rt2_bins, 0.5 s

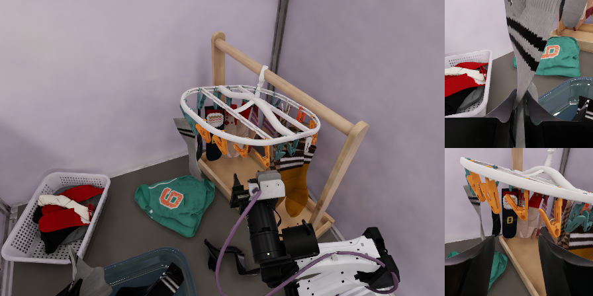R 222 -214 478, 95 -23 20, -24 -97 -1, 50. L 229 249 255, 81 -56 18, -54 -83 -13, 4. Camera -121 -16 1013, 62 -24 -74, -38 -93 -1

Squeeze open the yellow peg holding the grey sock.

0 128 128 128 128 128 128 108 118 101 86 186 152 128 255
